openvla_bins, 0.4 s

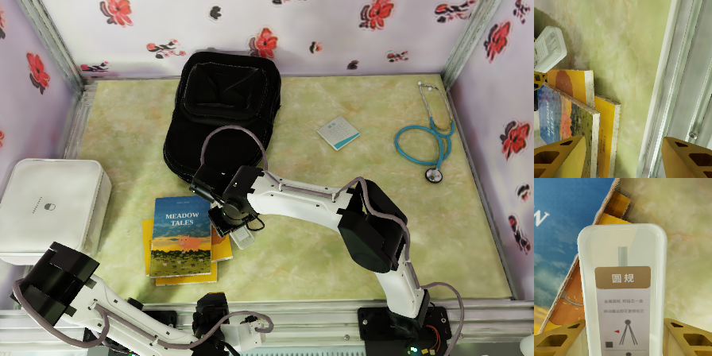R -84 102 952, -16 31 94, 83 -48 30, 42. L -94 275 821, 13 -22 97, 14 97 20, 48. Camera 942, 0 -51 -86

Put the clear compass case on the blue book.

94 138 123 132 116 110 101 128 128 128 128 128 128 131
